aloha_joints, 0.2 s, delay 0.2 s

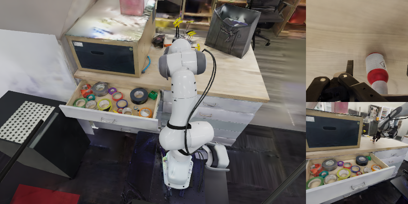R joints 20 34 -18 -103 22 155 -20, 734 42 39, 32 3 -95, -12 99 -1, 66. Camera -397 102 973, 63 9 -77, 14 -99 0
[0.358, 0.602, -0.321, -1.798, 0.392, 2.700, -0.345, 0.78]

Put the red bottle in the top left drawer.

[0.321, 0.639, -0.292, -1.747, 0.418, 2.701, -0.387, 0.78]
